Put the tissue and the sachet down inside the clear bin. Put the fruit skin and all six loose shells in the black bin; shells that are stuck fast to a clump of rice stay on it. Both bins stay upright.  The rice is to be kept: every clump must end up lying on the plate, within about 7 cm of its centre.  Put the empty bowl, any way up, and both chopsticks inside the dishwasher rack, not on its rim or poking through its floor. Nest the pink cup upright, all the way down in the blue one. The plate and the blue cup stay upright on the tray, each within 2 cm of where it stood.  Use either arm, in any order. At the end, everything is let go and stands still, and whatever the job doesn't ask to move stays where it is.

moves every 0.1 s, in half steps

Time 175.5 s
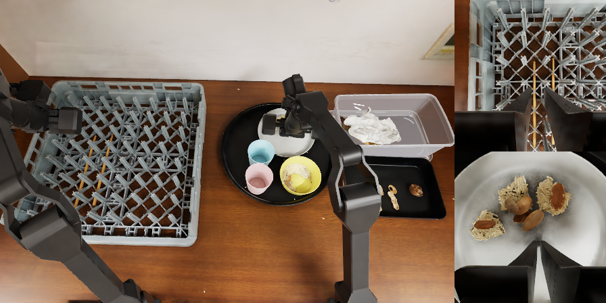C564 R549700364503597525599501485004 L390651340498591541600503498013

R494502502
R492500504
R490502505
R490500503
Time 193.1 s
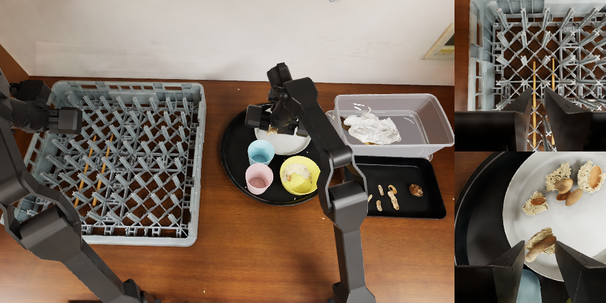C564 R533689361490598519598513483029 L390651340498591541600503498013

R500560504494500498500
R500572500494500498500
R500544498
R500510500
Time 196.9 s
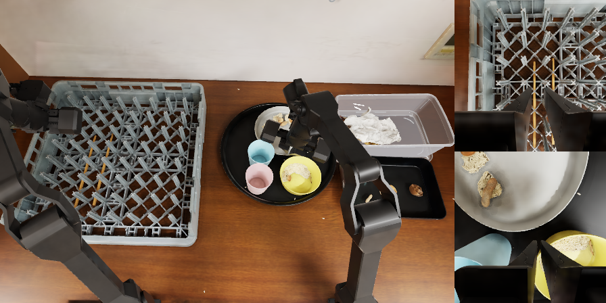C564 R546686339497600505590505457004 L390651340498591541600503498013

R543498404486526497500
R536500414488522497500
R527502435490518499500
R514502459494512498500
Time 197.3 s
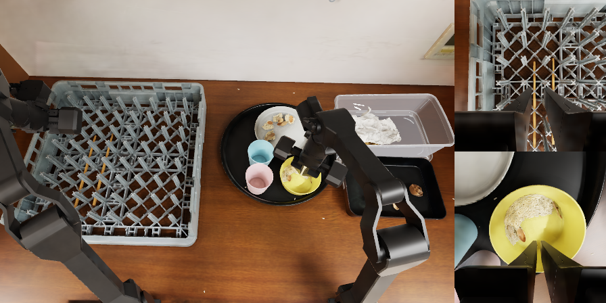C564 R553686324499600498583499444004 L390651340498591541600503498013

R505502484
R500500496
hold
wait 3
R511524515498500502500
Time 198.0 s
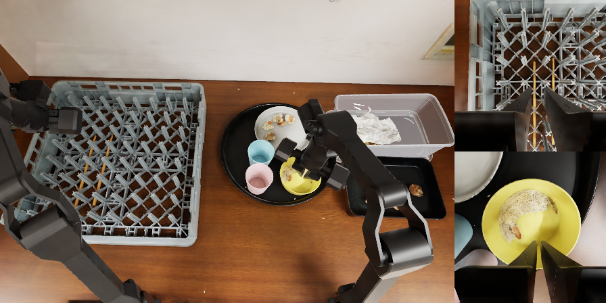C564 R554686323500600497582499443004 L390651340498591541600503498013

R530570545492500506500
R537584550488500507500
R519550527494500504500
R503512510
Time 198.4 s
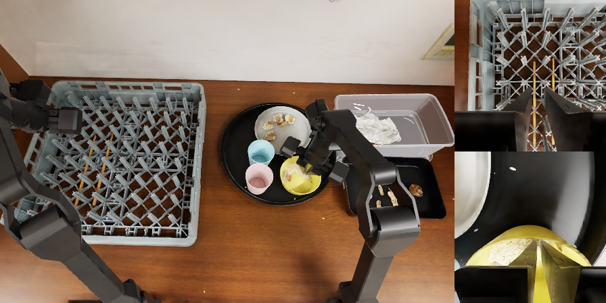C564 R559698329496600493582499443004 L390651340498591541600503498013

hold
hold
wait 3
R496500492
R491502484
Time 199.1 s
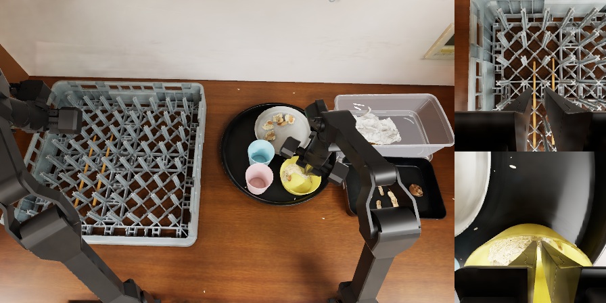C564 R558698329496600493582499443004 L390651340498591541600503498013

R489500481
R487502481
R487500481
R489500479
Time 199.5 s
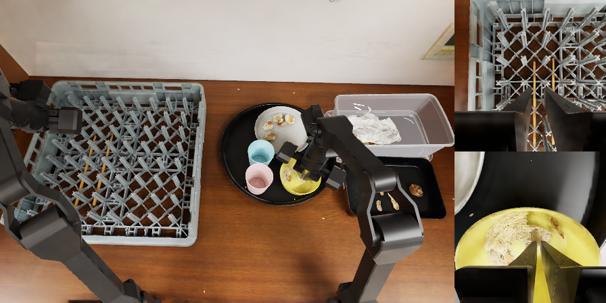C564 R556698325497600493582499443004 L390651340498591541600503498013

R489500481
R489500481
R493500488
R493500488
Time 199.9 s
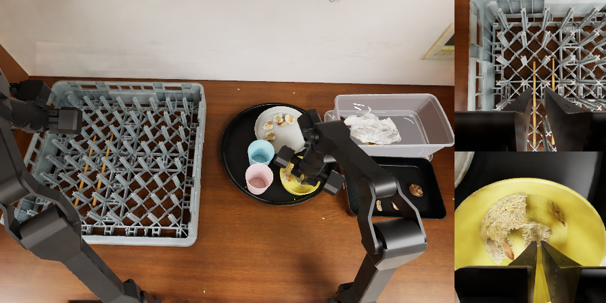C564 R554698322497600493582499443004 L390651340498591541600503498013

R491498488
R491500486
R496500494
hold
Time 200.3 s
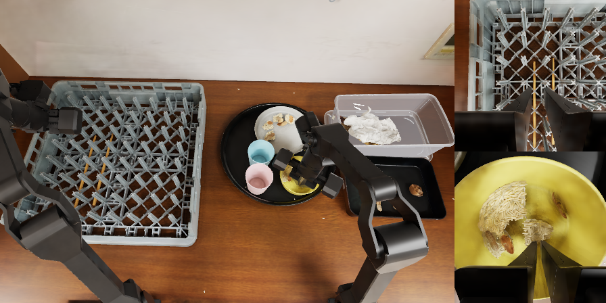C564 R553698320497600493582499443004 L390651340498591541600503498013

R500488500
R500478500
R509472510500500500540
R519468521500500500540
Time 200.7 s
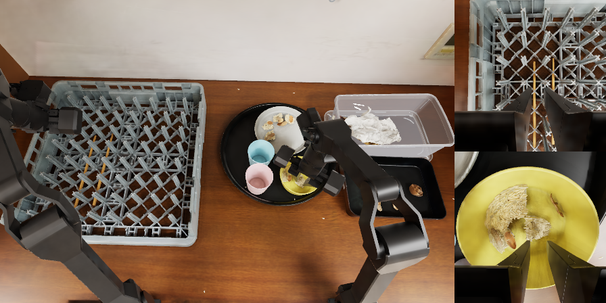C564 R554694321497600493582499442029 L390651340498591541600503498013

R515480517500502500526
R506494504
R500498500
hold
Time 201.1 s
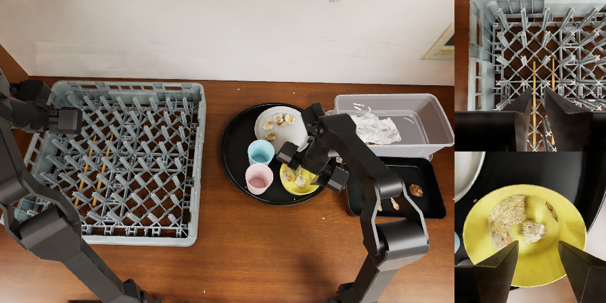C564 R555692322497600492582498442044 L390651340498591541600503498013

R500500500
hold
hold
hold
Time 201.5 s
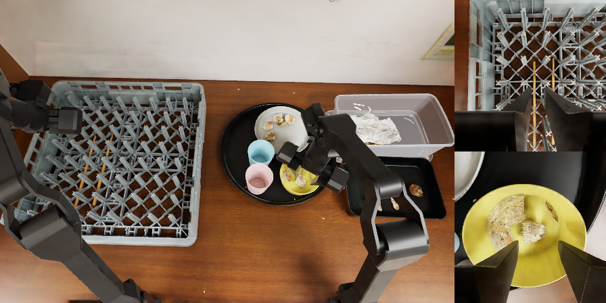C564 R555692322497600492582498442044 L390651340498591541600503498013

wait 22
R502514504504496498500
R502540508510486493500
R500548508512484493500
R502528502506490496500
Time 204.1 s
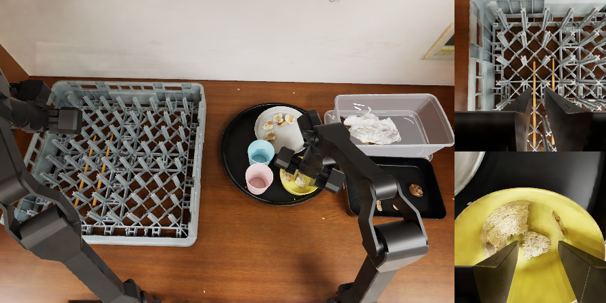C564 R555699324500600498586499449044 L390651340498591541600503498013

R500508500
hold
hold
hold
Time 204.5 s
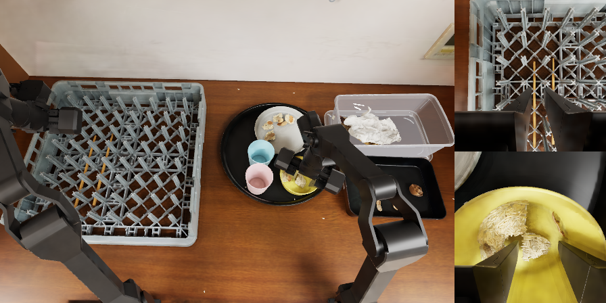C564 R556699323500600498586499449044 L390651340498591541600503498013

hold
R500500500500500500478
R500500500500500500478
R500500500500500500491
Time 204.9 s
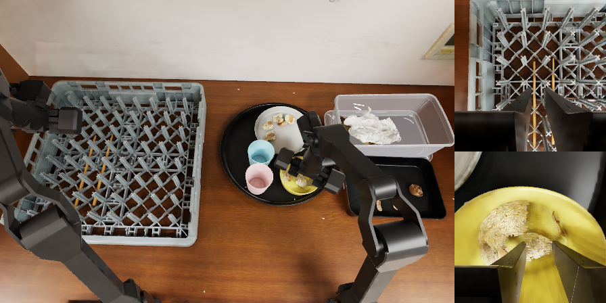C564 R556699323500600498586499449026 L390651340498591541600503498013

hold
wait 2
R500460500502500500507
R502422500
R500400500
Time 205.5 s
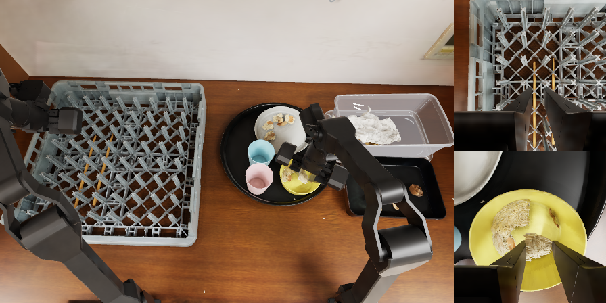C564 R555689324500600499586499449026 L390651340498591541600503498013

R500404496
R500442498
R500480498
hold
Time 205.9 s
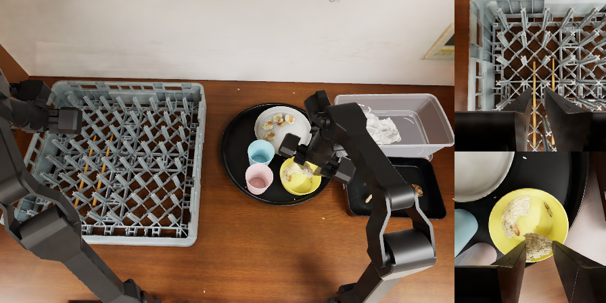C564 R555679323500600499586499449026 L390651340498591541600503498013

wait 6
R499502512500496500500
R492508542506488500500
R484518579512476501500
R476528609516466501500
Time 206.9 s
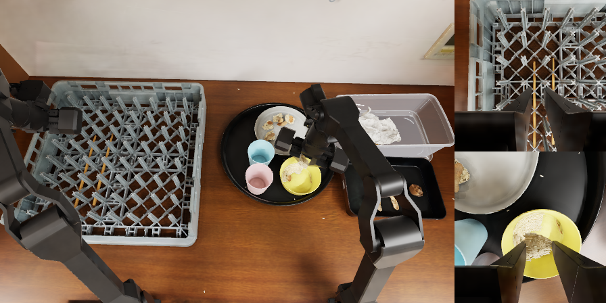C564 R554682331499600502590501456026 L390651340498591541600503498013

R470536628518460499500
R469546632520456497500
R470552622520458497500
R473550605520462495500
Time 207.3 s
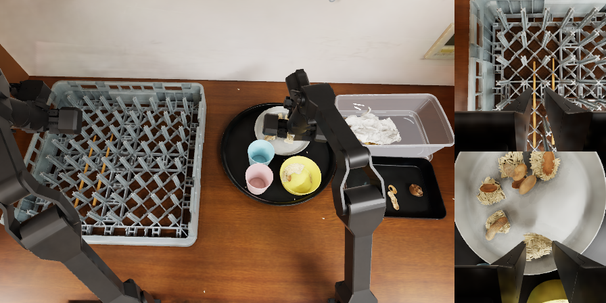C564 R547693358496599516599506488026 L390651340498591541600503498013

R478542581516470495500
R486528549510482497500
R495510518504492500500
R498500504
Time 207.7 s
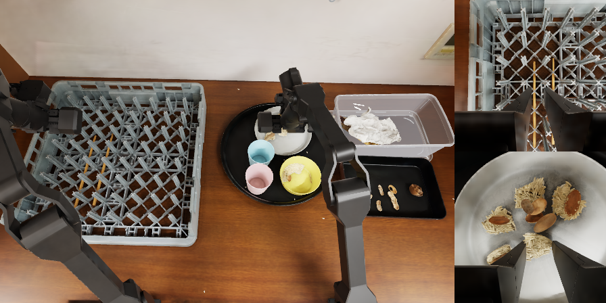C564 R545698366496598521600505499026 L390651340498591541600503498013

hold
hold
hold
hold
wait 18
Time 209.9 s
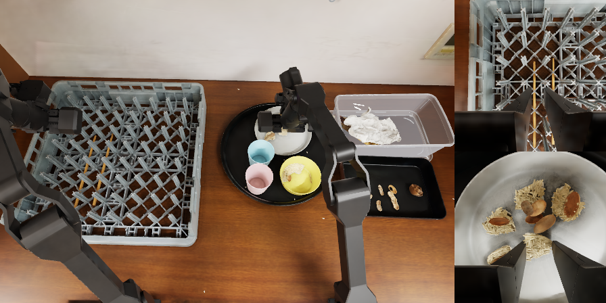C564 R545698367495598521600505499026 L390651340498591541600503498013

R500502500500500500514
R500502500500500500508
R500478498
R500456498504500500500
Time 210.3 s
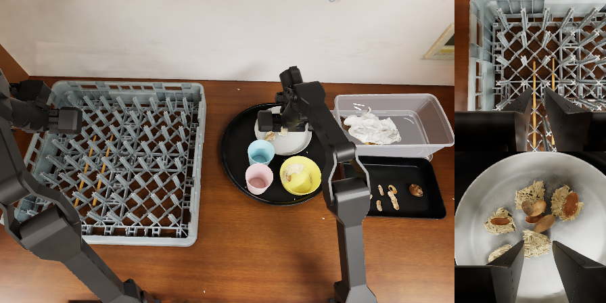C564 R545696366495598521600505499032 L390651340498591541600503498013

R500458502506500500477
R500472502506500502474
R498486500504500502487
R500496498500502500507
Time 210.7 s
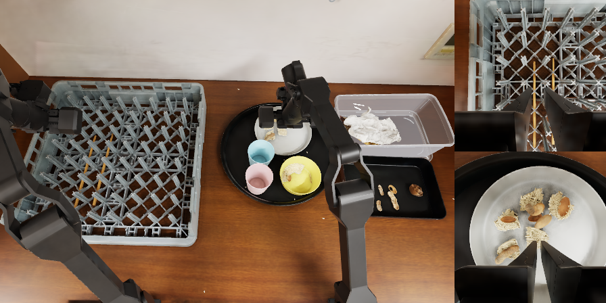C564 R544691367495597524600505499004 L390651340498591541600503498013

hold
hold
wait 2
R502500500500498500500
R502500496500492498500
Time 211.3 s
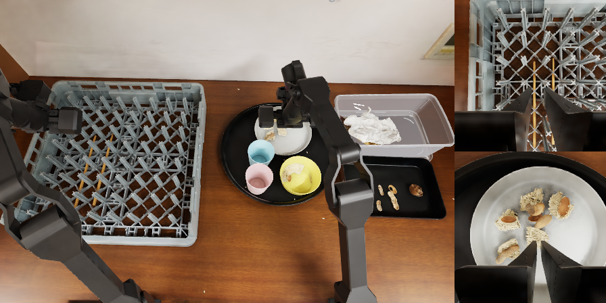C564 R544691366495597524600505500004 L390651340498591541600503498013

R501498490500486496500
R503496484498480494500
R505494480498472492500
R507494474497466490500
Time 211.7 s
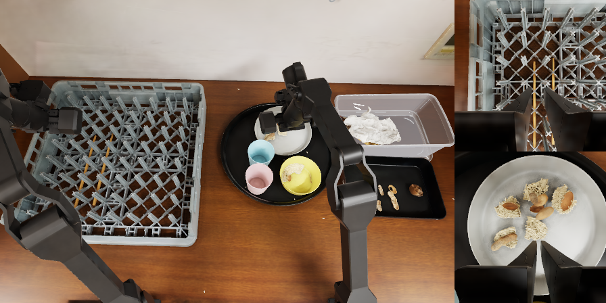C564 R545690363495598521599502516004 L390651340498591541600503498013

R508496470495462488500
R510494465495458486500
R510492463495454486500
R512492459493450486500
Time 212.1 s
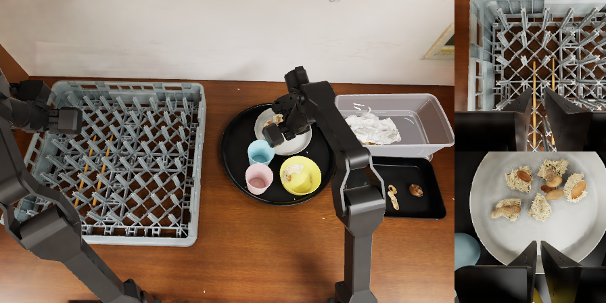C564 R547689355496599517589496545004 L390651340498591541600503498013

R510492457493448488500
R512496453493446488500
R512494453493444488500
R514494453493444488500
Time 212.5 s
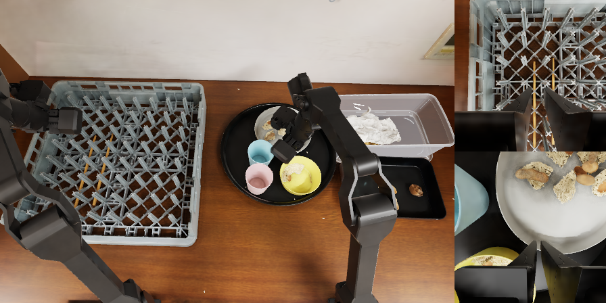C564 R549688346497599510566494575004 L390651340498591541600503498013

R514494453491446490500
R512498453492446492500
R510498453492448492500
R512498453494450494500
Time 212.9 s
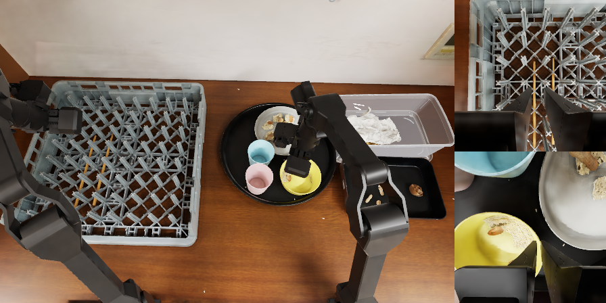C564 R552687336498600504533497594004 L390651340498591541600503498013

R512498457494454494500
R510498461494458496500
R508500466494462496500
R506500470494468496500
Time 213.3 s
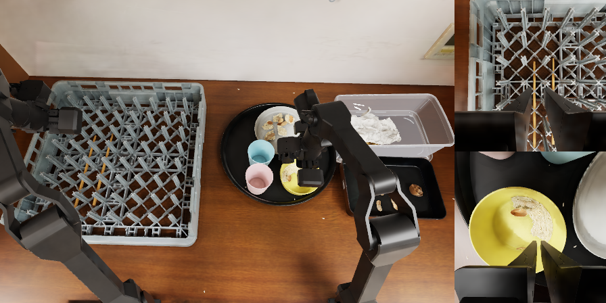C564 R554686328499600499506501600004 L390651340498591541600503498013

R507498476496474496500
R505498484498482498500
R503498490498490500500
R500500496
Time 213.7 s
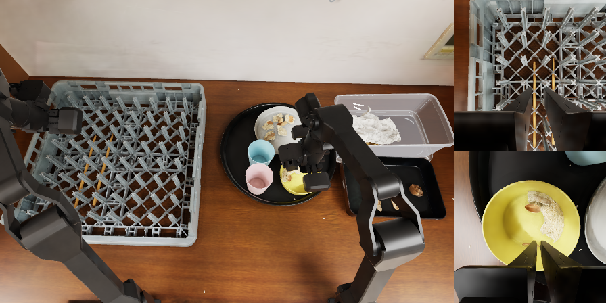C564 R555686325500600497494503600004 L390651340498591541600503498013

hold
hold
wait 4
R482522501500496496500
R450570499498490492500
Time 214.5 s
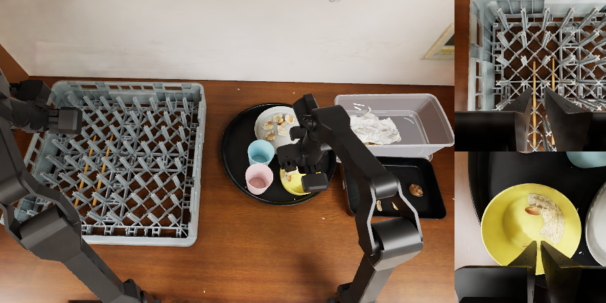C564 R552689325501600497492503600004 L390651340498591541600503498013

R440586495495490490500
R466550496498494494500
R494510500
hold
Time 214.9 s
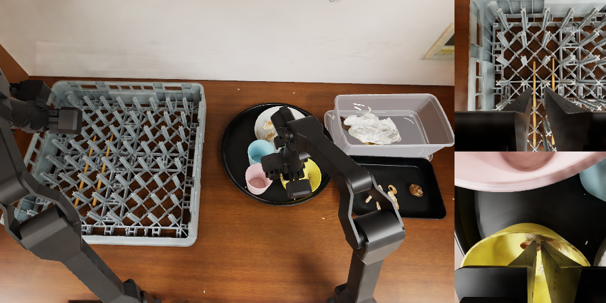C564 R546698325505600497489504599004 L390651340498591541600503498013

hold
hold
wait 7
R506502494
R513502487
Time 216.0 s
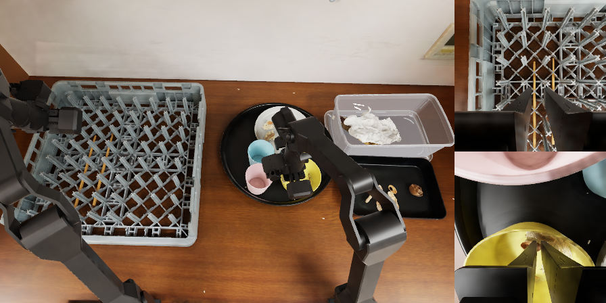C564 R547698324504600496489504599004 L390651340498591541600503498013

R515500485
R515500485
R517500483
R515500487
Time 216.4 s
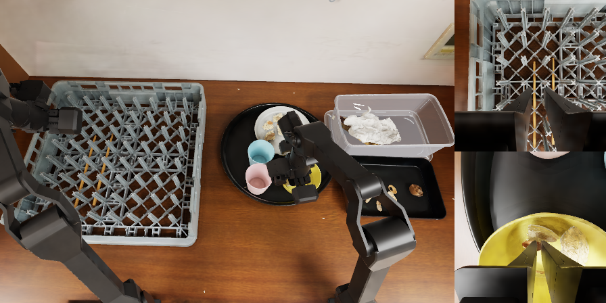C564 R550698320504600496489505599004 L390651340498591541600503498013

R513500485
R517500485
R517500485
R515500487
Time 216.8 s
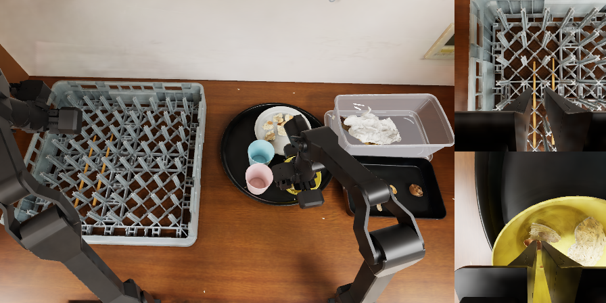C564 R553698317504600496489505599004 L390651340498591541600503498013

R510500493
R504500500
hold
R498490500
R498480500
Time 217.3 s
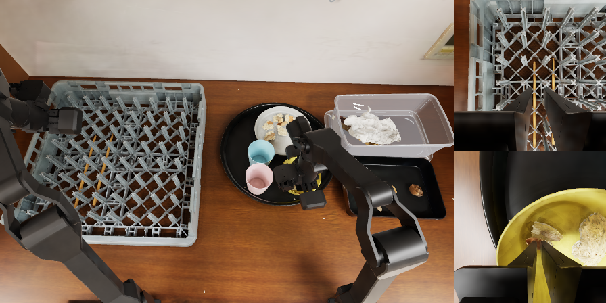C564 R554697317504600496489505599004 L390651340498591541600503498013

R485472511503500514537
R467468522504500530537
R475478517503500524523
R490492509502500508500
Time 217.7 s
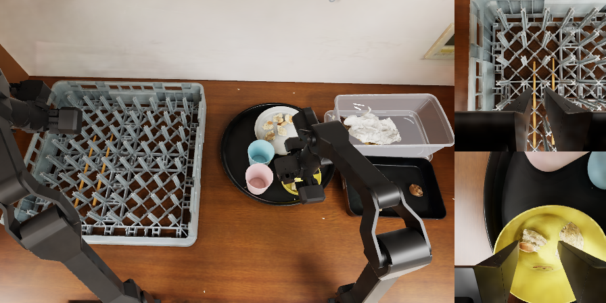C564 R550692319491600497489502599042 L390651340498591541600503498013

R500500500
hold
R500500500
hold
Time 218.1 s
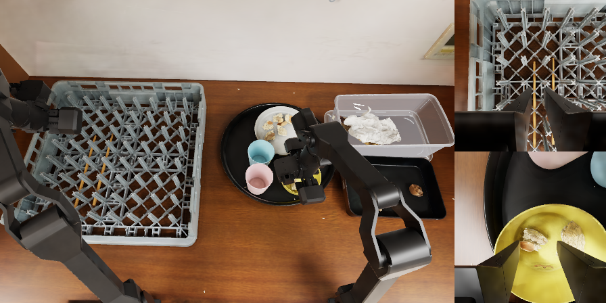C564 R550693319492600497488502599041 L390651340498591541600503498013

hold
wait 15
R502514500498510498500
R508540500496528498500
R510548497496532498500
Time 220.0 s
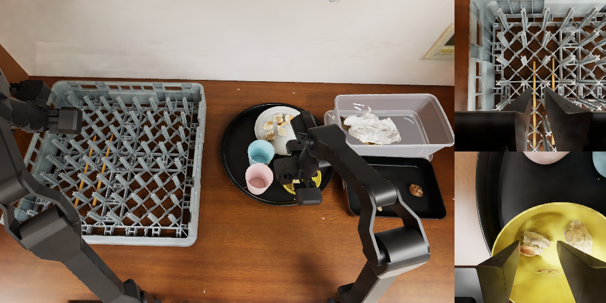C564 R551697319493600497500503600041 L390651340498591541600503498013

R506530498498518498500
R500508500
hold
hold
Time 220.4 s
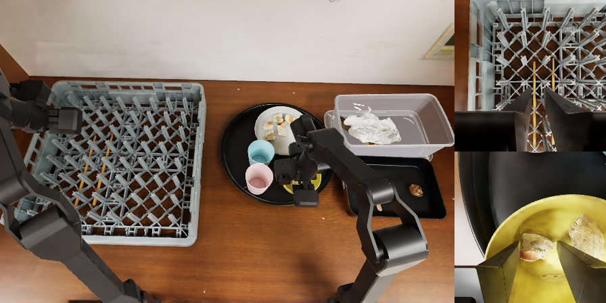C564 R551699319494600496505504600041 L390651340498591541600503498013

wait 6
R502500500500500500483
R500500500500500500483
R500500500500500500494
R500500500500500500495
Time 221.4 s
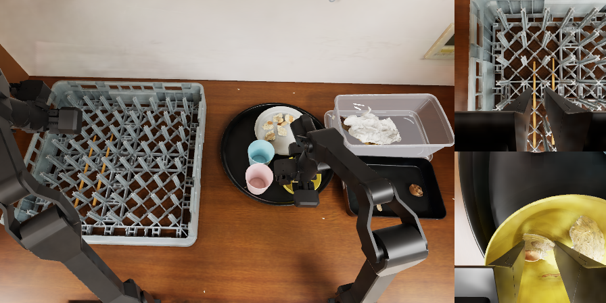C564 R551699319494600496505504600029 L390651340498591541600503498013

R500500500500500500495
R500500500500500500495
R500460500500500500505
R500420500
R502400500
R502402498
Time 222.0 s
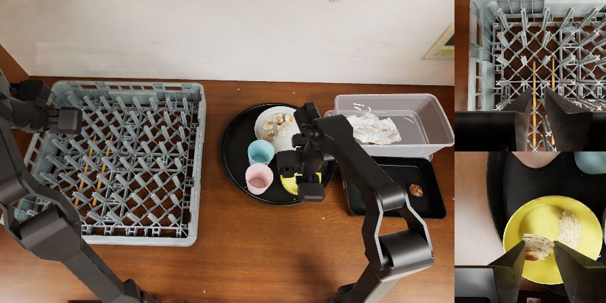C564 R551685319494600496505504600028 L390651340498591541600503498013

R500442500
R500480498
hold
hold
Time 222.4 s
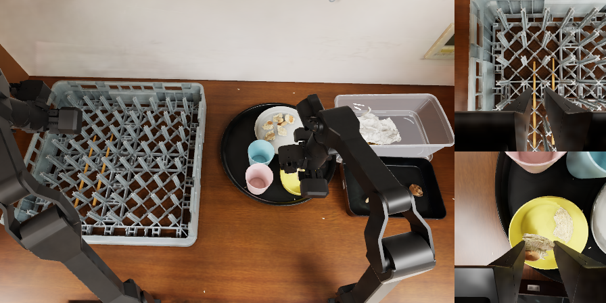C564 R551680319494600496505504600028 L390651340498591541600503498013

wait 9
R501500510502502500500
R502504532504514502500
R501510560506528504500
R504518586506542504500
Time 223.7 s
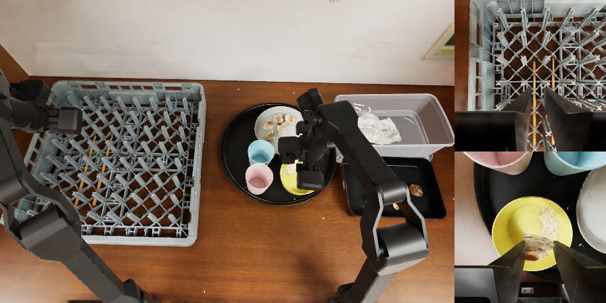C564 R551681327493600500517501598028 L390651340498591541600503498013

R507526604508550506500
R510532614510556507500
R514540613510560507500
R518546609509558510500
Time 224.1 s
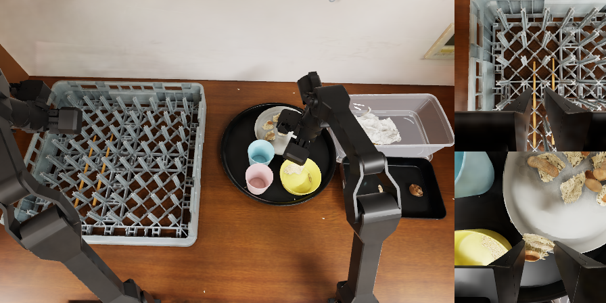C564 R553689350492599510554496584028 L390651340498591541600503498013

R521546599509554510500
R520542581508546508500
R515536559506536508500
R510524534502522506500
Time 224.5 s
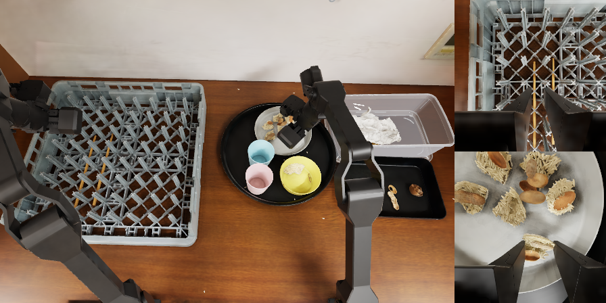C564 R556698364492598517576496564028 L390651340498591541600503498013

R507510514500510502500
hold
hold
hold
